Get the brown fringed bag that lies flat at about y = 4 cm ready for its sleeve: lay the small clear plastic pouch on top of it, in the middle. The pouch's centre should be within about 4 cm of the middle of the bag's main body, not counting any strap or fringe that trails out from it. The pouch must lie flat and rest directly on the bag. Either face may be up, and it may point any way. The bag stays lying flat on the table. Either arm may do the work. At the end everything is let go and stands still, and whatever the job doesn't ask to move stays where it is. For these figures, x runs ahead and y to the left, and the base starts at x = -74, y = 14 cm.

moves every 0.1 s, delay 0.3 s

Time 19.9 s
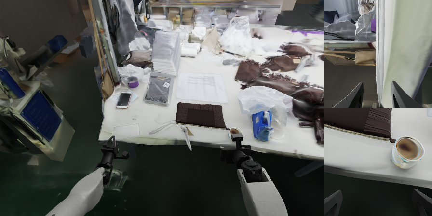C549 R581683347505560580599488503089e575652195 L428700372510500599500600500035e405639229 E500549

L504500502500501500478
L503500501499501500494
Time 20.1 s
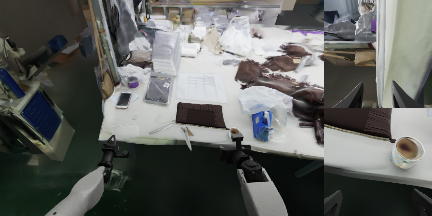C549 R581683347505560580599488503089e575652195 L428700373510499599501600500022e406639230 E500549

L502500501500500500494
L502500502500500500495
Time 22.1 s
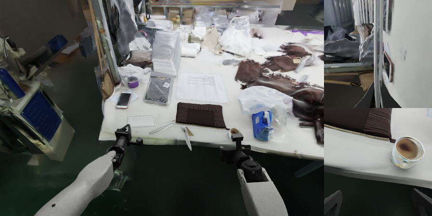C549 R581683347505560580599488503089e575652195 L456681381520515597498599485006e403636235 E500549

L566490522496506500495
L566492524496505501495
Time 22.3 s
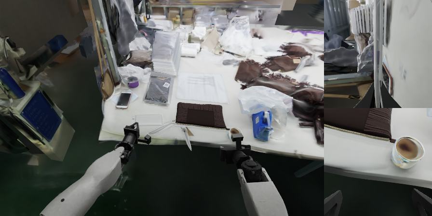C549 R581683347505560580599488503089e575652195 L468680384523519595495598481006e407637240 E500549

L565494524496505501495
L566494524496505501495
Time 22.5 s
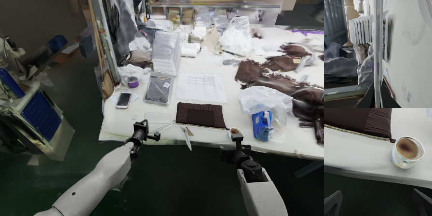C549 R581683347505560580599488503089e575652195 L484678388528523593494597477005e415638247 E500549

L567494523496505501495
L564495523497504500495
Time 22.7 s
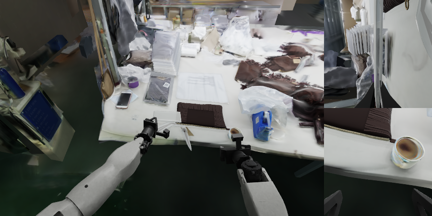C549 R581683347505560580599488503089e575652195 L496678392531527591492596474005e422639253 E500549

L563496522498503500495
L556499519
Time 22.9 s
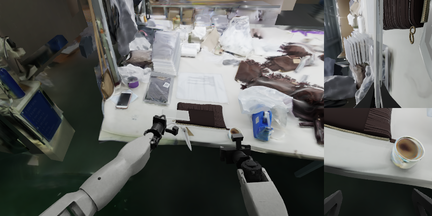C549 R581683347505560580599488503089e575652195 L505678395533530590490595472005e428639258 E500549

L551501516
L539505512
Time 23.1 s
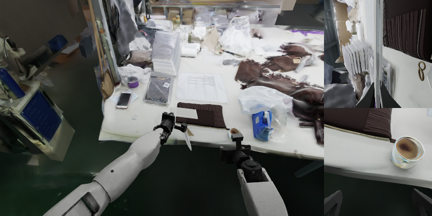C549 R581683347505560580599488503089e575652195 L519678400534532588489595470005e439638265 E500549

L531509509
L520511506
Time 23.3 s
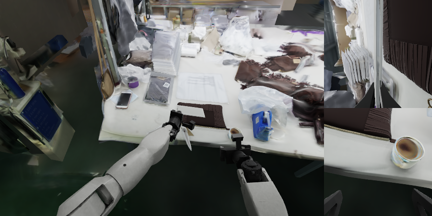C549 R581683347505560580599488503089e575652195 L527679402535532588489595470005e446637267 E500549

L512512505
L506506503
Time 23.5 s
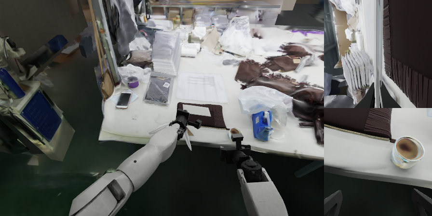C549 R581683347505560580599488503089e575652195 L534681404535532588489595470005e454636270 E500549

L502501502
hold
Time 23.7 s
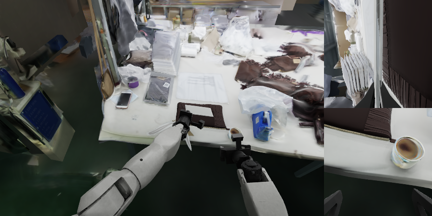C549 R581683347505560580599488503089e575652195 L536683404535532588489595470005e456636271 E500549

hold
hold
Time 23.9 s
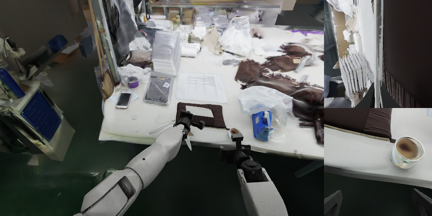C549 R581683347505560580599488503089e575652195 L536684405535532588489595470005e458636271 E500549

hold
L500499500500501500515
L499499500500501500515
L499500500500500500513
hold
